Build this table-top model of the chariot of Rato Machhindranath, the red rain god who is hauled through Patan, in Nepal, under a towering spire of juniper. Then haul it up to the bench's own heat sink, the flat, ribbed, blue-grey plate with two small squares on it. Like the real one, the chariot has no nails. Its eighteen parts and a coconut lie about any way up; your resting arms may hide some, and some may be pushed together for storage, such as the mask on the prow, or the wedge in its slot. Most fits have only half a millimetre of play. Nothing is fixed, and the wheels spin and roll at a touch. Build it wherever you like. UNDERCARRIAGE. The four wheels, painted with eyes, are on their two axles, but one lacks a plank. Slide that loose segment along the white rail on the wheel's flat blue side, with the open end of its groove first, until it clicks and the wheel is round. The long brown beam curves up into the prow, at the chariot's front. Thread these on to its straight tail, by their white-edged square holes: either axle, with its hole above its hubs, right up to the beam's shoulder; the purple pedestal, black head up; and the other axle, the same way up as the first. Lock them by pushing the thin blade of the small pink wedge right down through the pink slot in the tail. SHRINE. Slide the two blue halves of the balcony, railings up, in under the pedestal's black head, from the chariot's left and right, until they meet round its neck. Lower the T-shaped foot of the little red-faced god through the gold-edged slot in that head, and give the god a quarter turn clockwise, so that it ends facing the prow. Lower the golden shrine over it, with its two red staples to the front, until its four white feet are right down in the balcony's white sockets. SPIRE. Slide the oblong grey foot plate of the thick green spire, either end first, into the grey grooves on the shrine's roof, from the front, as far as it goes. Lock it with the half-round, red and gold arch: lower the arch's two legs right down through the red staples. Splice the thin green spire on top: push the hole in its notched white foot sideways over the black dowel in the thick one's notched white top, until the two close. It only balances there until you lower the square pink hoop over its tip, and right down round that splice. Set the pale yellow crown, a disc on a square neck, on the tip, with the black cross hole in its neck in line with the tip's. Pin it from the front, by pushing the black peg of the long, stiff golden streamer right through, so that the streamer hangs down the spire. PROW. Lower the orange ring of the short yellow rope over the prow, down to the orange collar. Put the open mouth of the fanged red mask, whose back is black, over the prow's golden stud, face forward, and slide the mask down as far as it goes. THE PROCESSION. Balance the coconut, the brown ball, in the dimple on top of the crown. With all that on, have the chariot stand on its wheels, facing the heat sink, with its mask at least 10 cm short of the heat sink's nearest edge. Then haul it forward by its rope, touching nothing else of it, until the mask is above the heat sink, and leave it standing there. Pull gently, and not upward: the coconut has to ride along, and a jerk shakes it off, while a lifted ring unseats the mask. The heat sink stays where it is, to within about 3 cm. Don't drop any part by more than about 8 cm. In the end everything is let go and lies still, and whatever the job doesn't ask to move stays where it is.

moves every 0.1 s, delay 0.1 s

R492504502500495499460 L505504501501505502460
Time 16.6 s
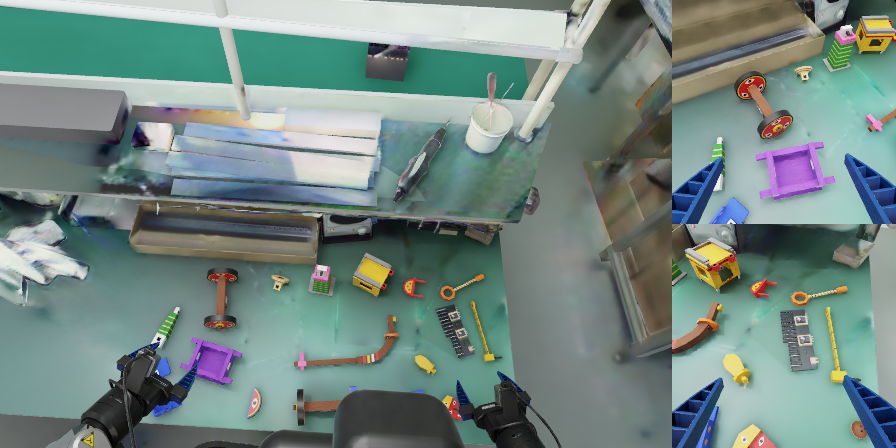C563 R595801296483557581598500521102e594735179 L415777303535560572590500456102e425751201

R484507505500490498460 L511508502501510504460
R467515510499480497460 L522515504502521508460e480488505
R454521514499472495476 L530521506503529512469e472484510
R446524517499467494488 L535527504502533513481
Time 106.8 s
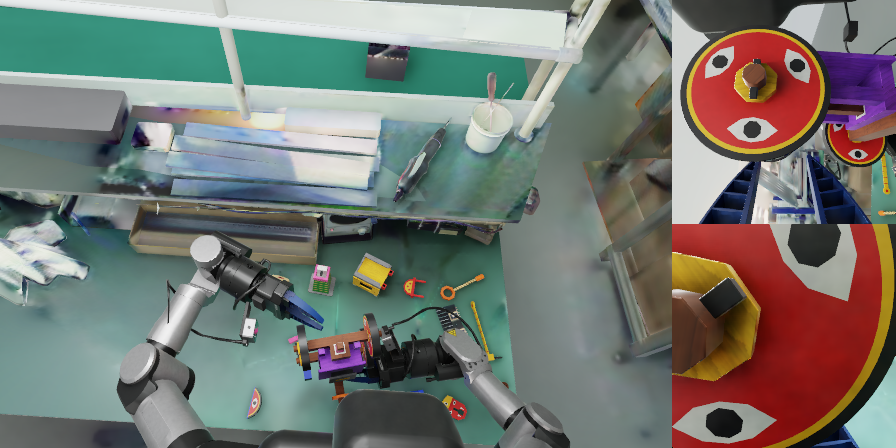C563 R505786296401494486485554582021e601754260 L497744315588499453495599487039e419735286

L483553534475477513500
L481556529474477514500
L481556525474477514500
L481557519474477514500
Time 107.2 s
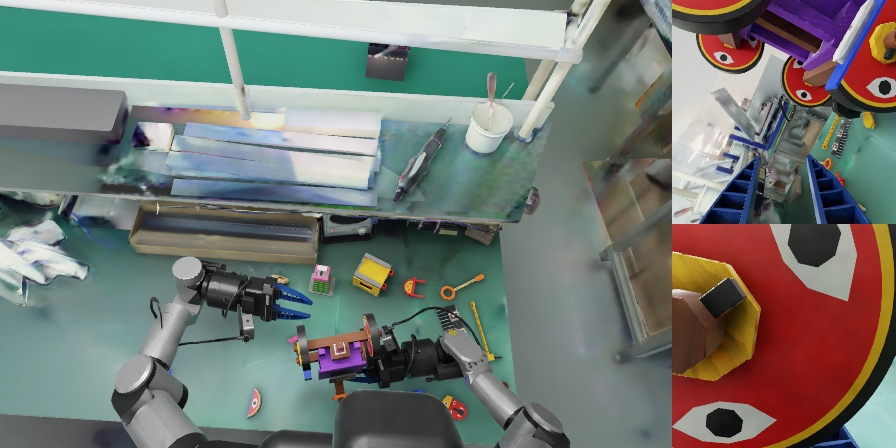C563 R505786296401494486485554582021e601754260 L490766329599504484488586450039e416739280

L482556514474477514500
L482556508474477514500
L482556503474478513500e484505471
L482556497474478513500e485504471
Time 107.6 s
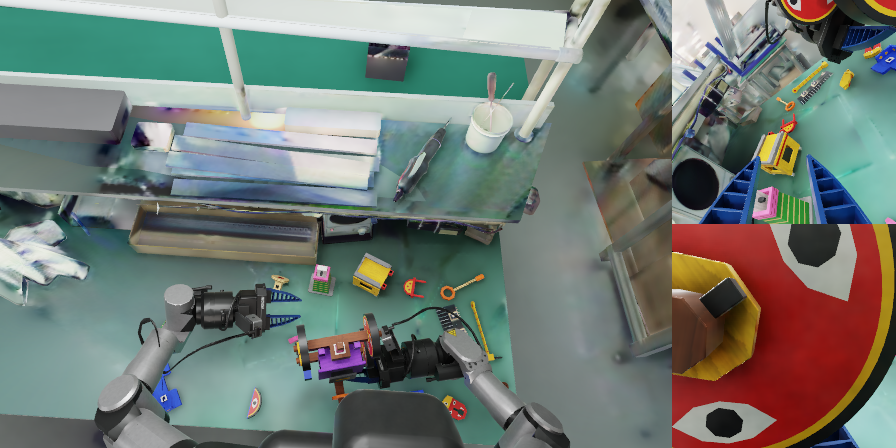C563 R505786296401494486485554582021e601754260 L483789335596523512497558418039e409740270

L482555495475477514500
L482555488475478514500
L483556482475479514500
L484553477476480513500
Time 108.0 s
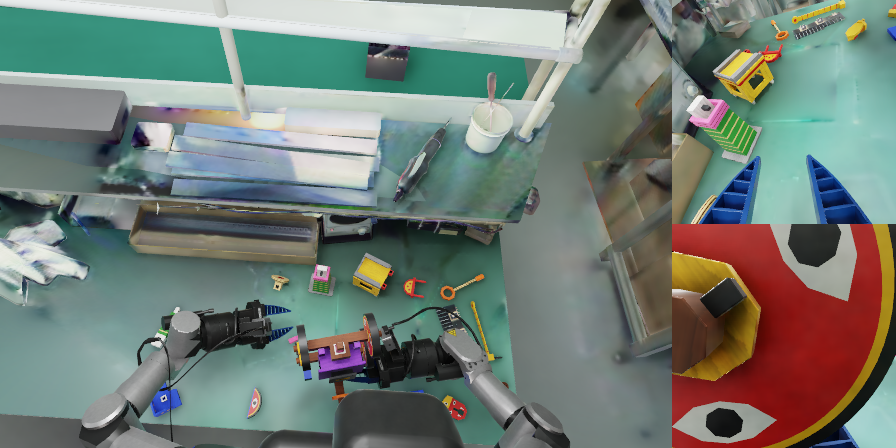C563 R505786296401494486485554582021e601754260 L475812333582549530520524405039e404738262

L485550475477481513500
L490536479483487510500
L492525483489492507500
L496511492495496503500
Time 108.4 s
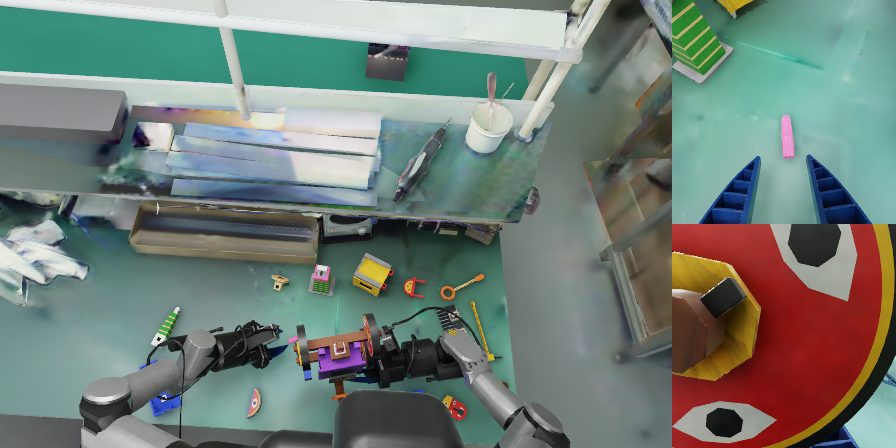C563 R505786296401494486485554582021e601754260 L470830324566568531540502409039e402731267

L499503498
L500499502
hold
hold
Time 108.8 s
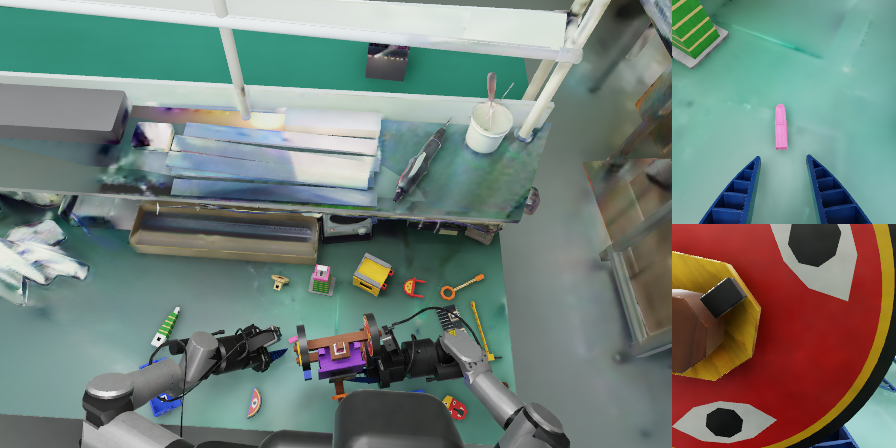C563 R505786296401494486485554582021e601754260 L470832323565570530542500409039e402730269

hold
L502504503500499501500
L505508505499499502500
L511513506
L513515507
L511512505
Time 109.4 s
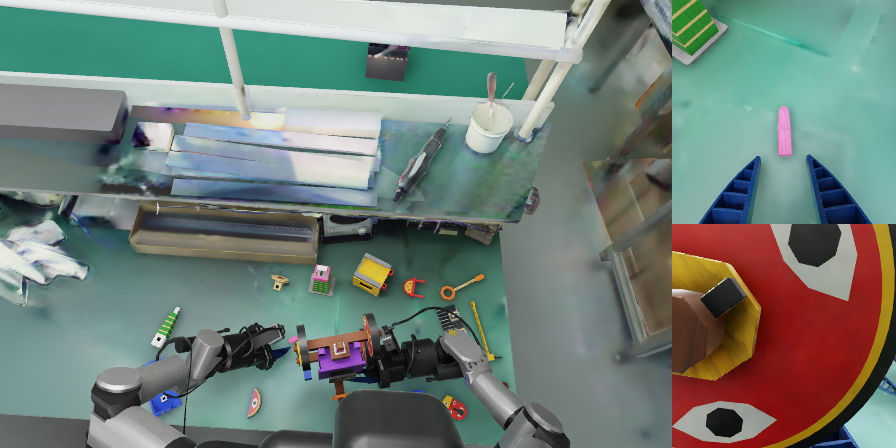C563 R505786296401494486485554582021e601754260 L472835325563572530543500410039e405732272

L508509504e509505508
L504505502e505501507
L502502500
hold
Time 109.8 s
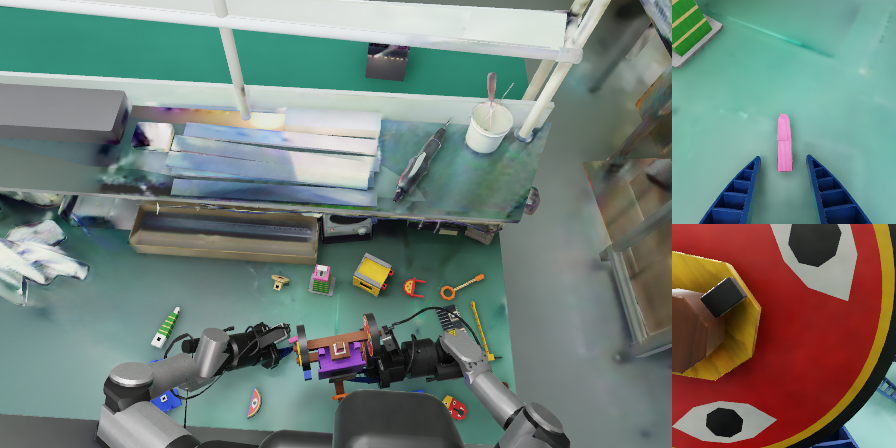C563 R505786296401494486485554582021e601754260 L475838326563571530543500410039e408734274

hold
hold
L501500500500500501462
L501500500500500501462
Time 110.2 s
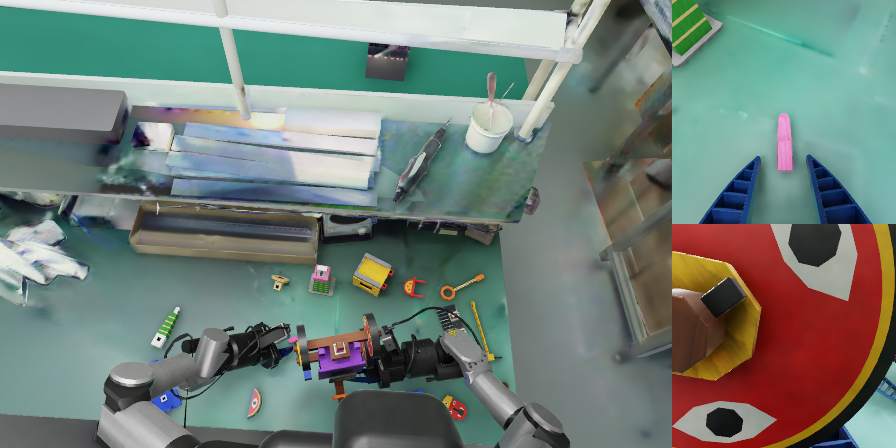C563 R505786296401494486485554582021e601754260 L475839326563572530543500410032e408734274

L500499500500500500475
L499500501500499500490
L499500501500499500490
L499500500500500500490
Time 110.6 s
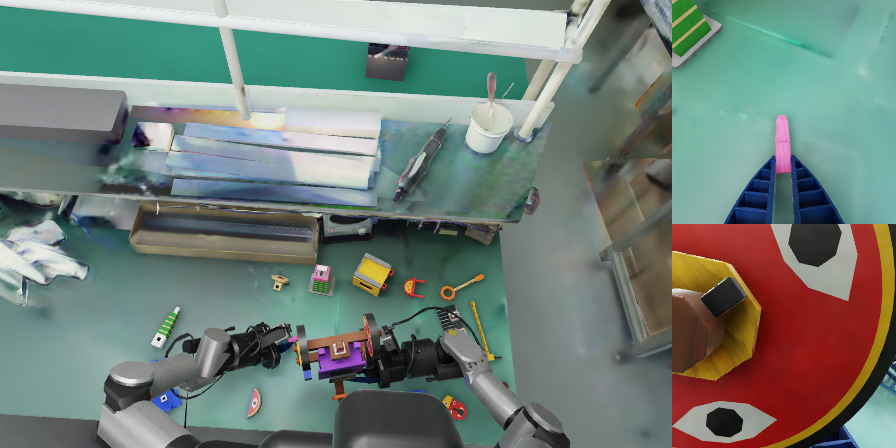C563 R505786296401494486485554582021e601754260 L475838326563572530544500410012e408734274

hold
hold
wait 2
R503499501 L500493500
R506498502500501500490 L500487500
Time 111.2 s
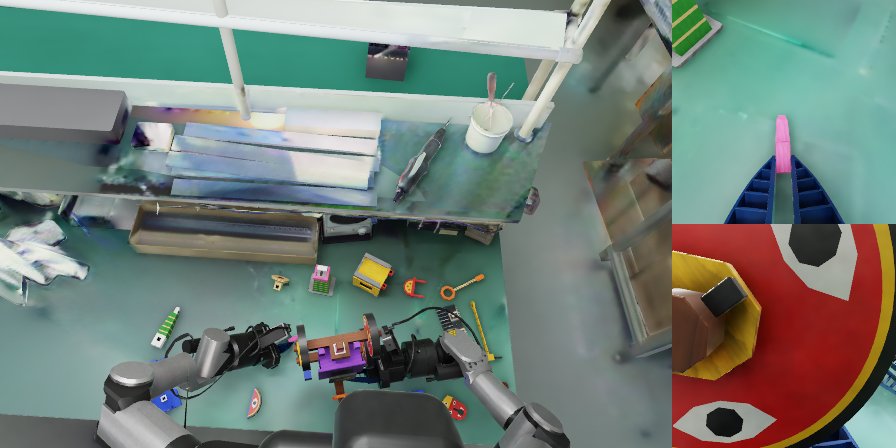C563 R505786296401494486485554582021e602753259 L475838326563572530544500410012e407732275

R513496504500502500490 L498475501503503503490
R517495505500503500490 L496467500507506505490
R523494507500505500490 L491465500514513510490
R527493509500505500490 L488469498519518514490
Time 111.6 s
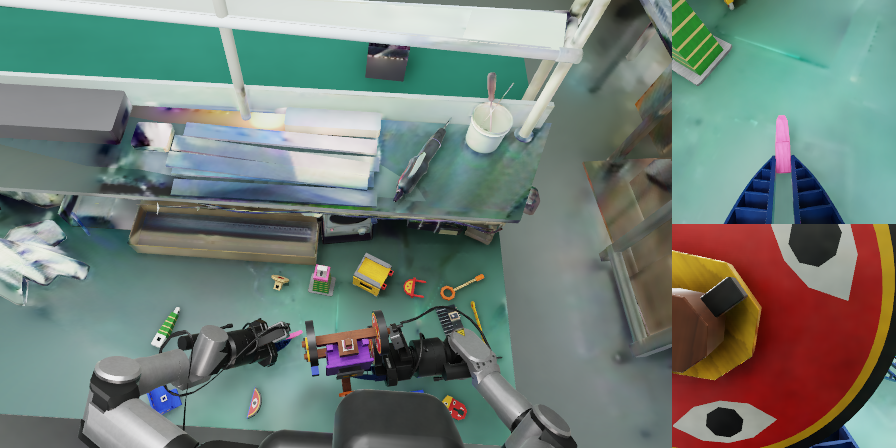C563 R510784298401494489488554583021e605752258 L473828326560573532537509408012e403724275

R533493512500507500490 L488472498523520517490
R537493514500509500490 L489474497524521517490
R539495517500511500490 L491475496524521517490
R538495519500512500490 L492475498524521518490
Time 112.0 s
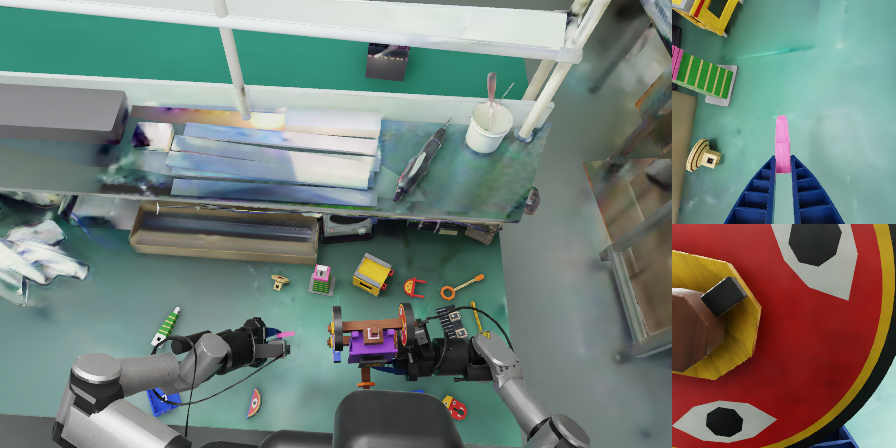C563 R523782304400494500497554584021e611749254 L468817325551576540503545411012e399712274

R533500523500514500490 L494475497524521518490
R528505526500516500490 L495475498524521517490
R518510526500517500490 L495477498524521517490
R511512526500517500490 L496477498525520518490e490496482
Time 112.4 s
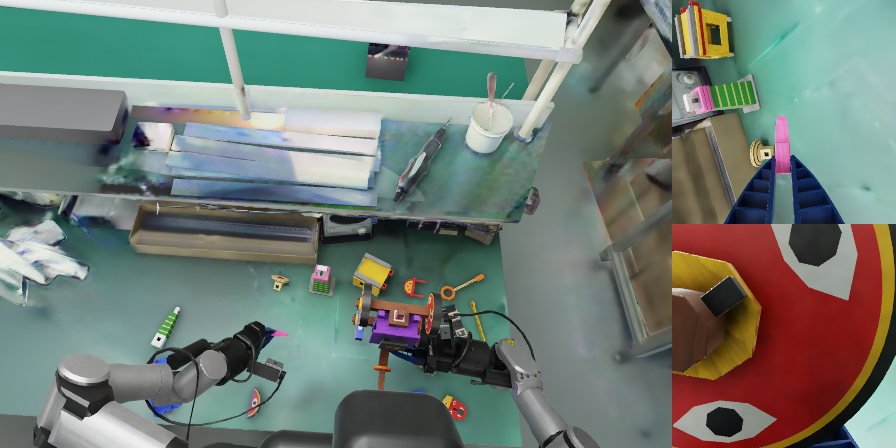C563 R535782314402494520514554583021e614748248 L465807325545573552462568437012e397704271

R499516524499517500490 L498477497525519518490e490500480
R491517524499517501490 L498478496524519516490
R479520519500515501490 L499479497524519517490
R473521517500514501490 L499479497525519517490
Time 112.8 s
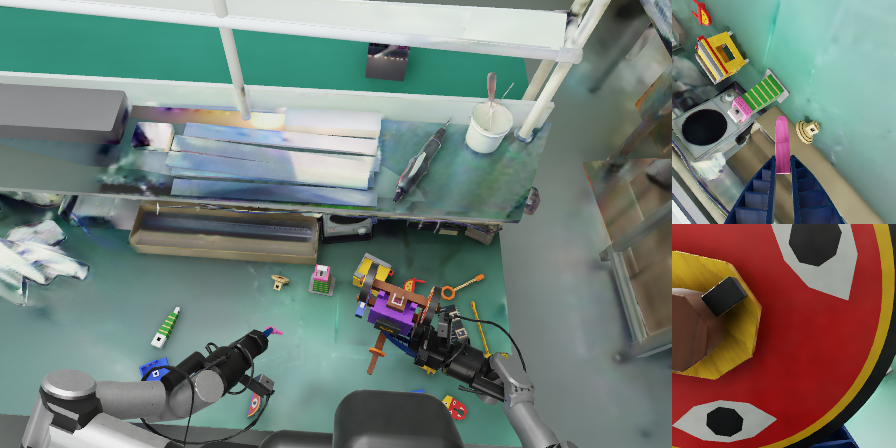C563 R534789325410495544534554577021e610753243 L463797325543563564430569479012e394703265

R466522513500511501490 L503480496525519517490
R464522511500510501490 L502481496526519517490e495503487
R463522509500508501490 L504481496526518516490e495504487
R464521507499507501490 L502481498526517517490
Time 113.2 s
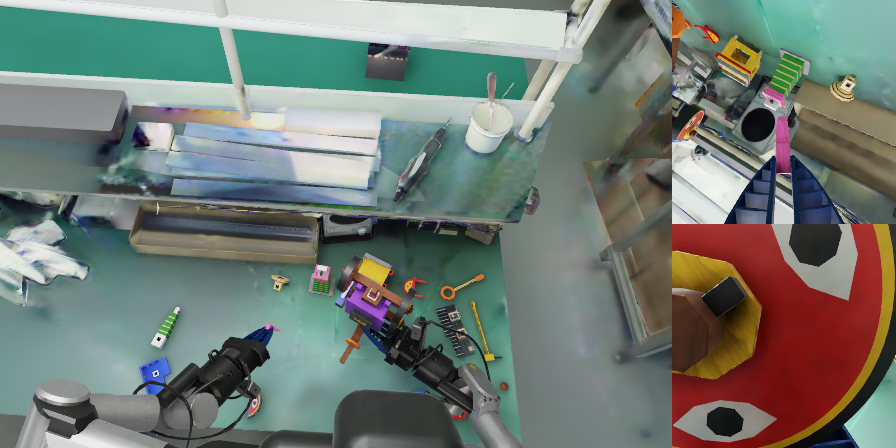C563 R521798331418494558546553571021e597762240 L465788324548549573415547525012e393702261

R468518506499506500490 L505482498526518517490
R471515505500505500490 L507481498527518516490
R476513504500504500490 L508482497528518516490
R479510503500503500490 L510483497528518515490
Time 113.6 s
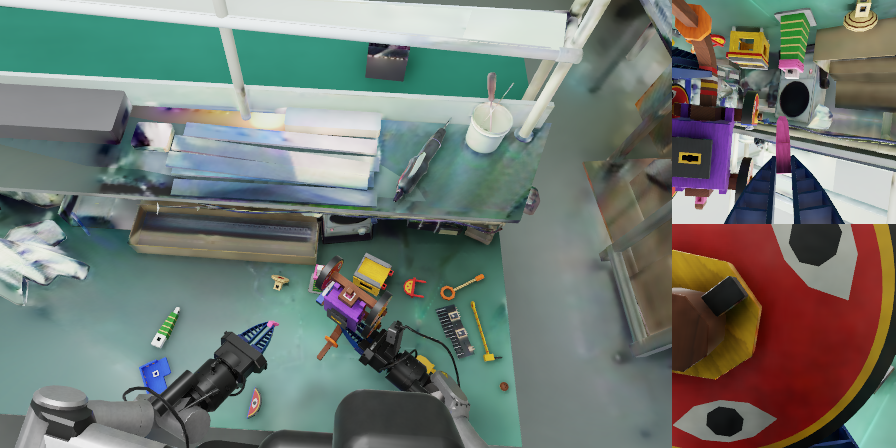C563 R509806333424494564552554566021e584766240 L467780323557532575419508558012e392703259

R485506502 L511483498528517514490
R489504501500501500490 L513483498529517514490e500506498
R495501501 L515482498529518514490e500507499
R497500500 L515483498529518513490
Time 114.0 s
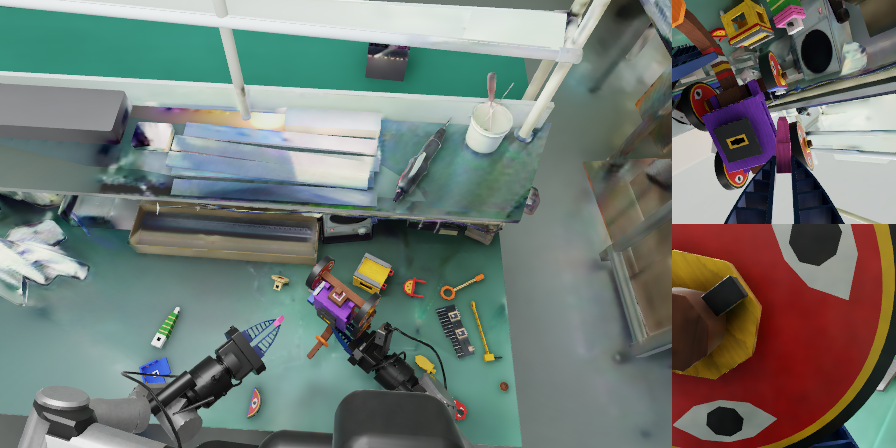C563 R504808334426494567554554565021e578767241 L472772322571517569440464571012e392705260

L517483499530518512490
R498499499 L519482500531518511490
R498498499 L520482500531518510490
R498498499e505499504 L521483499531518510490
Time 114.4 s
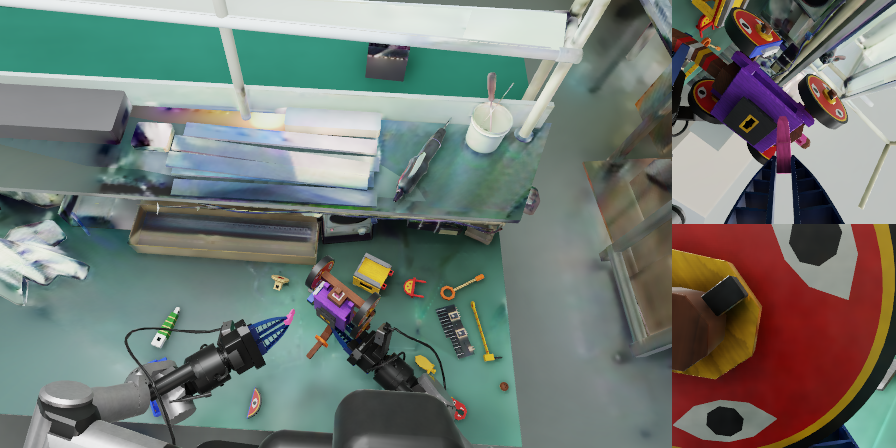C563 R504809334426495567554554564021e578767241 L479765321585505552468426559012e393707262

R498498499e506498505 L523483499531519509490
R498500499 L525482499531520508490
L526483500530519506490e509509516
L527485500528518505490e510510516
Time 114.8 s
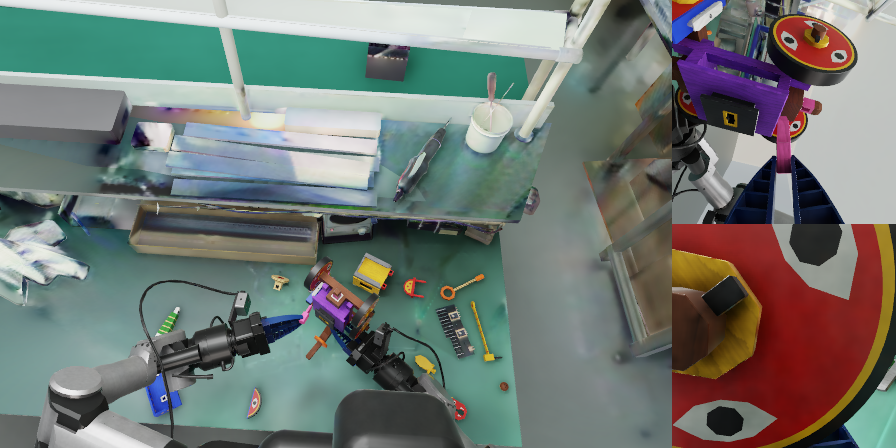C563 R503808333425495566554554565021e579767242 L488759320596500528492404526012e396708268

L521489501520513503490
L515492501514509502490
L508496500507504501490
L504498500
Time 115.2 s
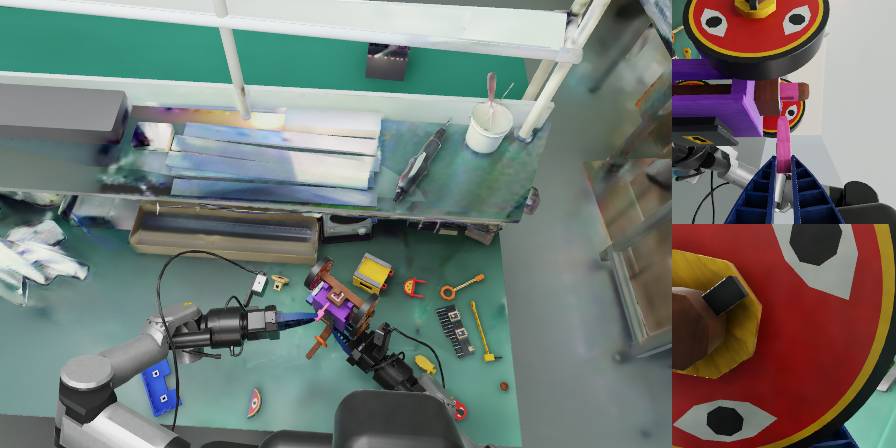C563 R503808333425494566554554565021e579767242 L495755320599500511500400501012e399711273

hold
hold
hold
L503499502
L504499505499501500490
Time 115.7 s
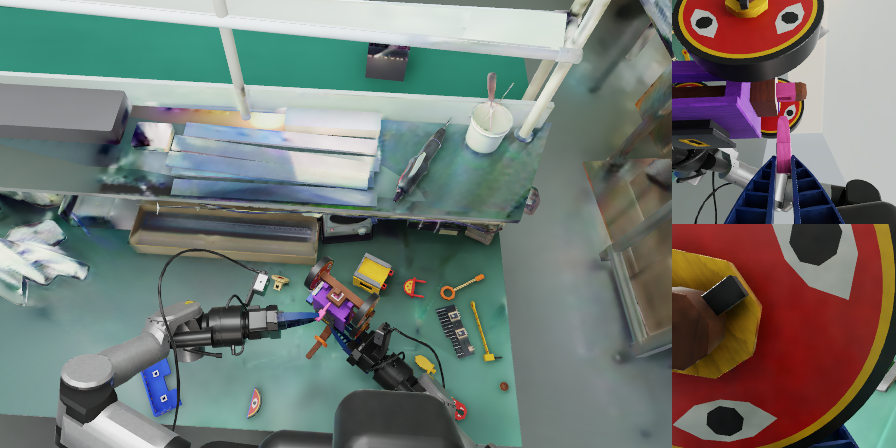C563 R503808333425494566554554565021e579767242 L496755320599500511500400500012e399711274

L506499508
L507499509
L507500508
L506500507
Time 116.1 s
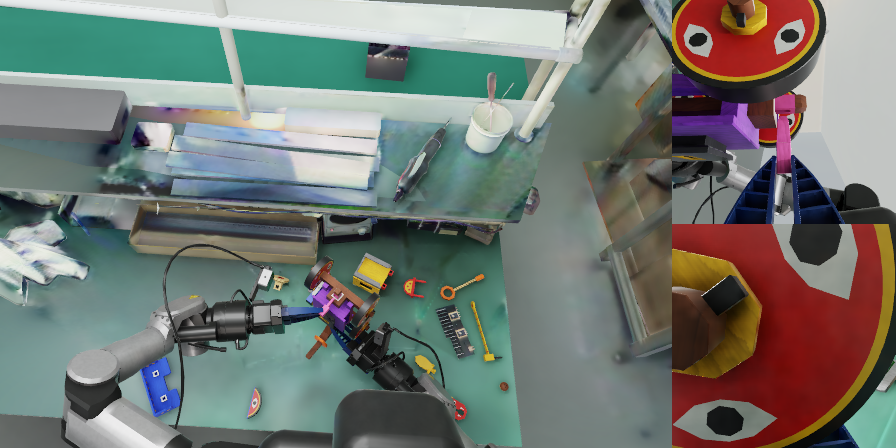C563 R503808333425494566554554565021e579767242 L498755324599500510500400501012e400712276

L504500505
L503500503
L502500502
hold
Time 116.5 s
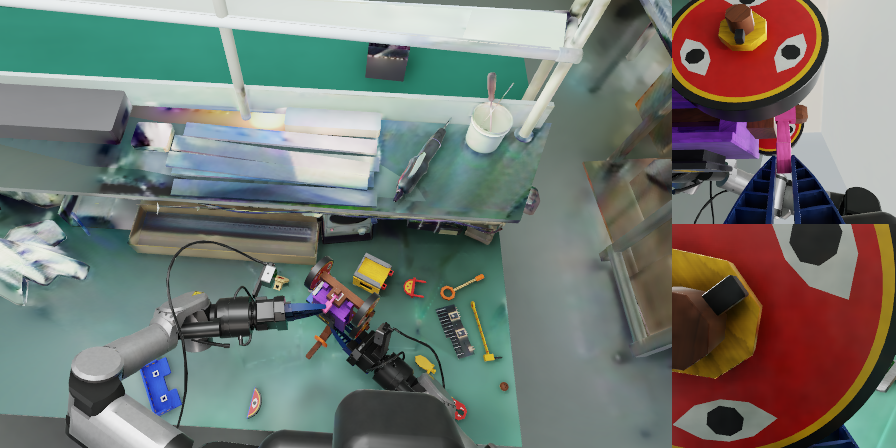C563 R503808333426494566554554565021e579767242 L500755325599500510500400501012e402713277

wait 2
L501500501499501500490
L502500502
L504500504
L505501505
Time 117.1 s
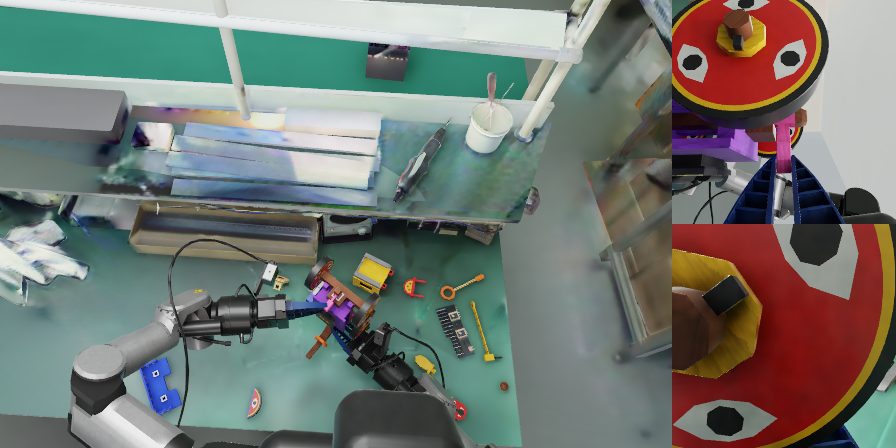C563 R503808333426494567554554565021e579767242 L500755326600500510500400501012e402713278

L505501506
L505501506
L504501505
L504500504
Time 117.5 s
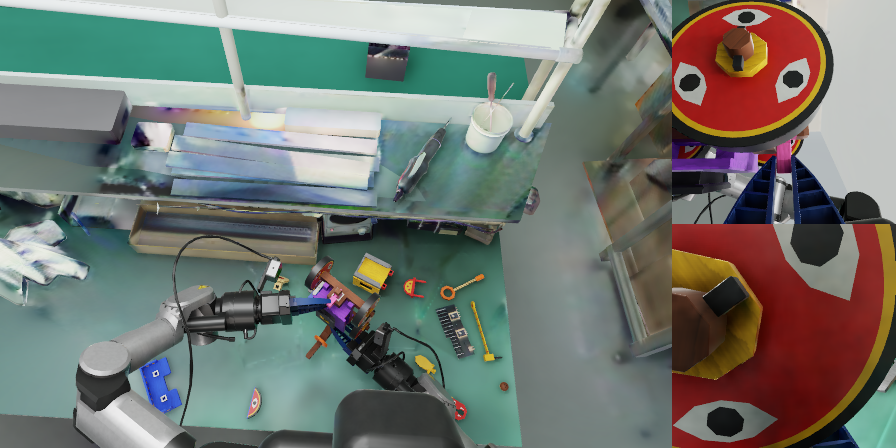C563 R503808333426494567554554565021e579767242 L502755329600500510500400501012e404714280

L502500502
hold
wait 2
L500500500500500500514
L500500500500500500510
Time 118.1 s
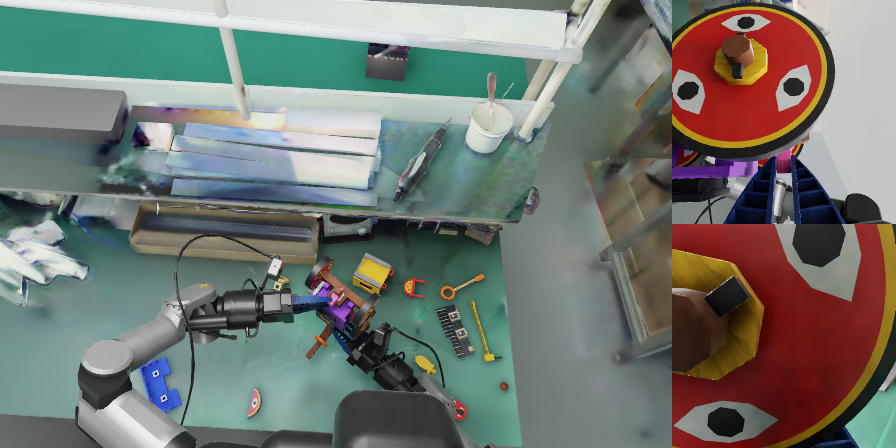C563 R503808333426494567554554565021e579767242 L503755329600500510500400502013e404714281

L500500500500500500508
hold
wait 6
L495500500
L490500499
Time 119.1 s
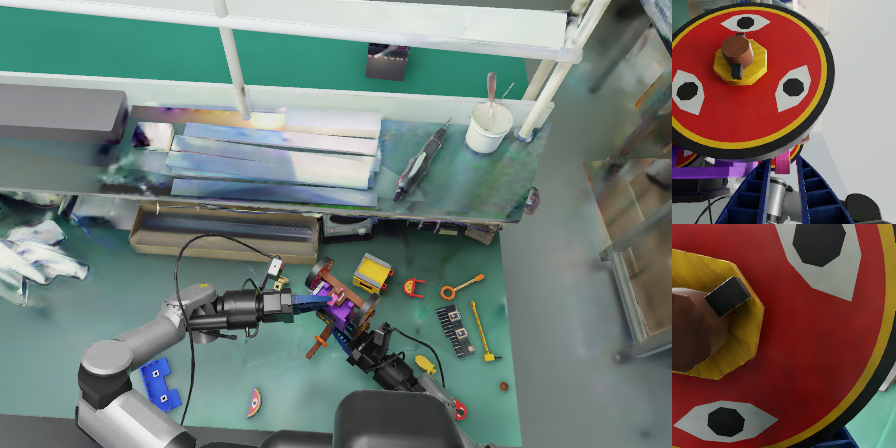C563 R503808333425494566554554565021e579767242 L503755329600500509500400501021e404714280

L486501499
L484501499
L484500499
L485499499
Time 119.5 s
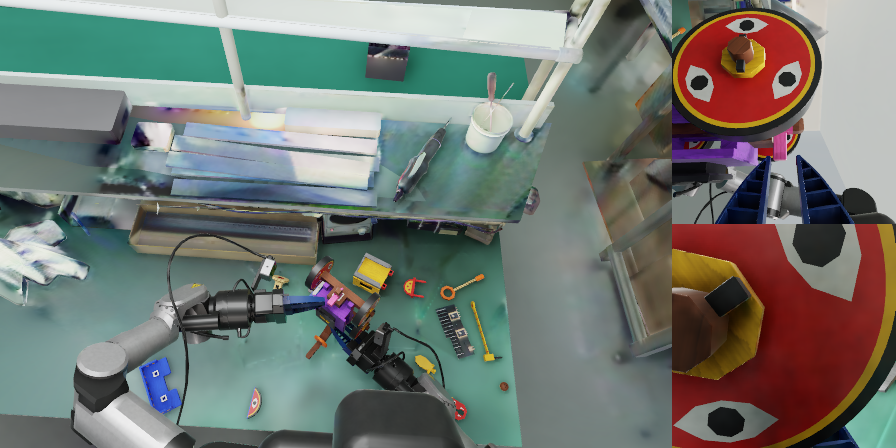C563 R503808333425494566554554565021e579767242 L498754329600500509500400501021e403713279

L486498496500496500500
L487497494500492500500
L490497493499492500500
L494504494499493500500
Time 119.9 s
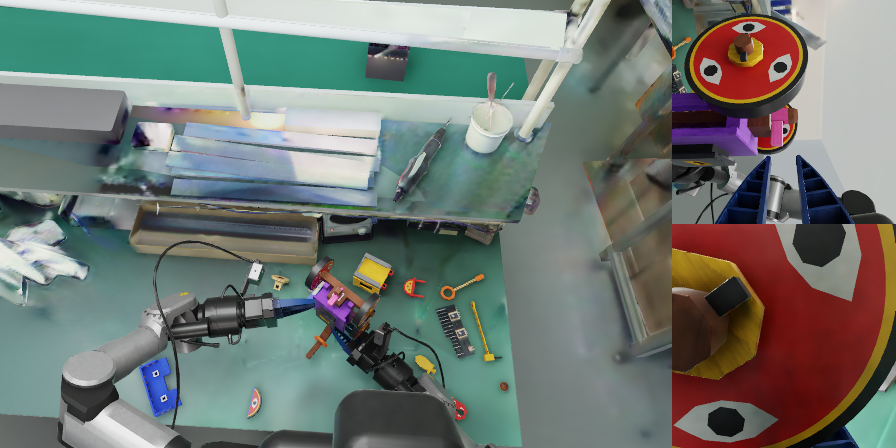C563 R503808333425494566554554565021e579767242 L493753327599500516500400501021e399711274

L498511495500494500500
L500514494500494500500
L500514494500494500500
L500514494499494500500
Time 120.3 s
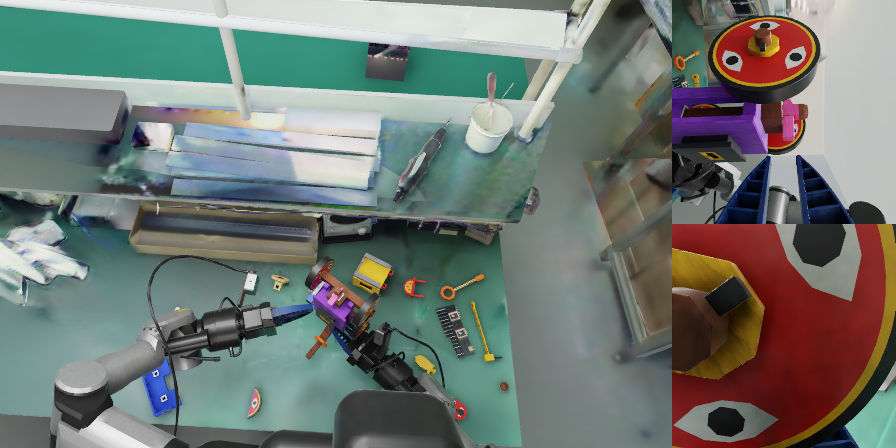C563 R503808333425494566554554565021e579767242 L492757325597500525500400500021e397711270

L500514496499495500500
L501513497499497500500
L501513498
L500512499500498500500e500513495
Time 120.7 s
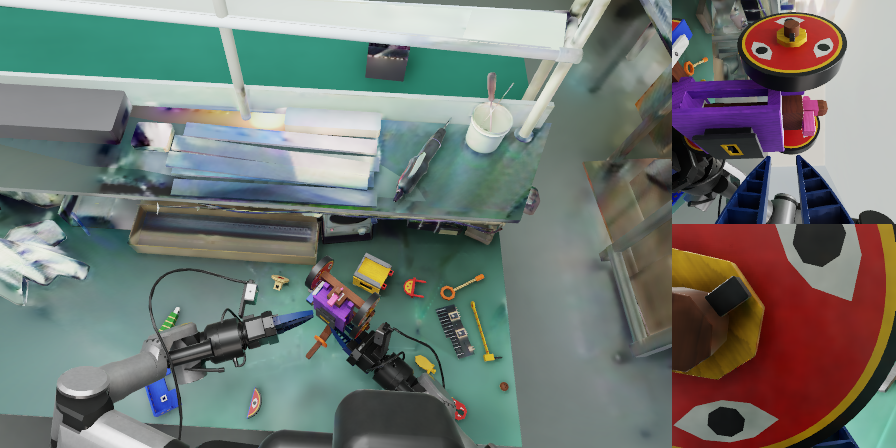C563 R503808333425494566554554565021e579767242 L492762324595500530500400500021e397714269

L499511499e500512494
L499510499
L500509499500498500500
L500508499
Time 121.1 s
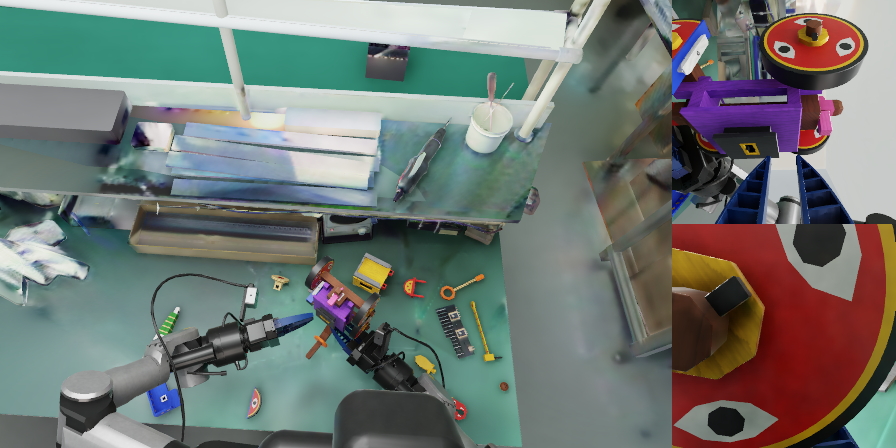C563 R503808333425494566554554565021e579767242 L492767323595500532500400500021e397718267

L500508499
L500507499
L500506498
L500506498500499500500
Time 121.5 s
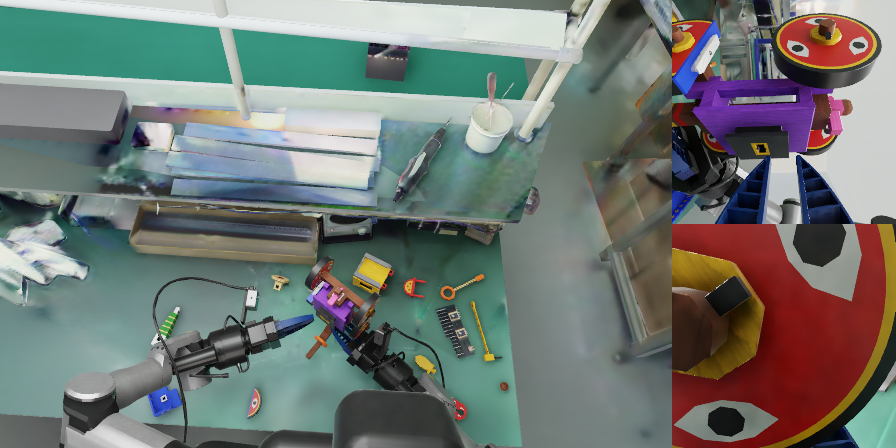C563 R503808333425494566554554565021e579767242 L492769323594500533500400500021e398720267

L499504499
L499504500
L500504500
L500504499
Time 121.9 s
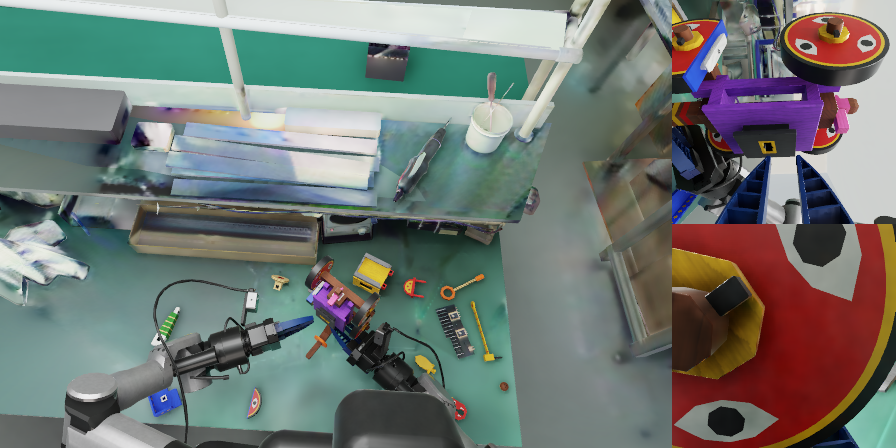C563 R503808333425494566554554565021e579767242 L492771323594500534500400500021e398722267

L500504499
L499504499499499500500
L500504499
L500504499
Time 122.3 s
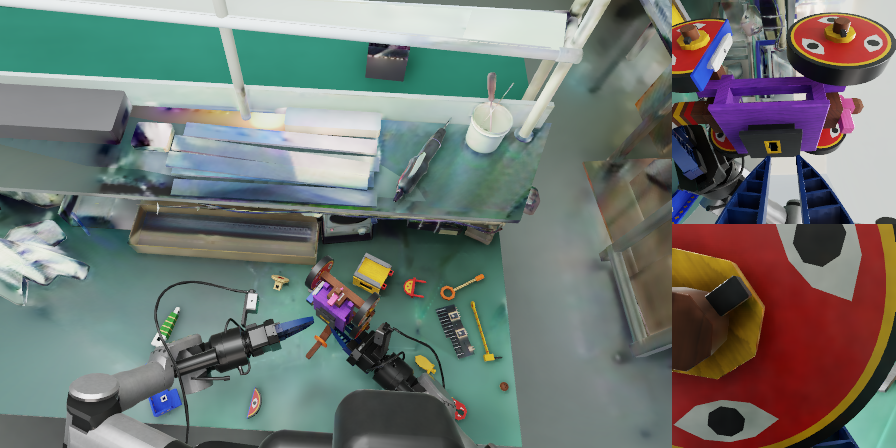C563 R503808333425494566554554565021e579767242 L492772323594500534500400500021e398723267

L500505499
L499505499
L500505499
L500504499500499500500
